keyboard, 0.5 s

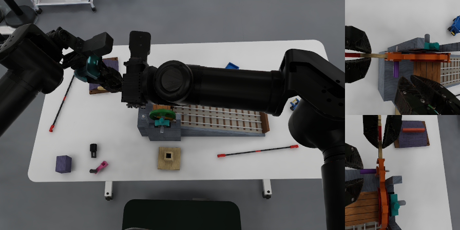R -121 654 348, -11 92 38, 99 13 -2, 18. L -194 684 394, 47 88 0, -1 0 -100, 9. Camera 860, -3 92 39, 100 4 0

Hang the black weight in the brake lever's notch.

R> d70 r10 w5 k3 e2 l1 z40 L> a10 r20 z11
